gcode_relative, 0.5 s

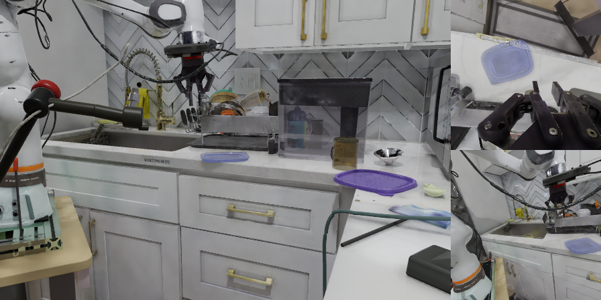R 509 -111 182, 2 -8 -100, -76 64 -7, 27. Camera 41 -1202 252, 46 87 -19, 88 -47 0

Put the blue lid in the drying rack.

G91 G1 X-1.3 Y-0.9 Z-73.1 A2.9 B2.0 C0.6 S26.2
